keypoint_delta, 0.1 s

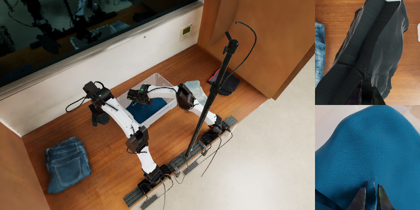R -68 1154 846, 11 80 60, 98 1 -18, 10. L -312 926 596, -29 92 28, 78 7 62, 9. Camera 1248, 0 82 57, 100 0 0

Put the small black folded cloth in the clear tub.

R508531507509501499490500503 L498504503496501492510503503
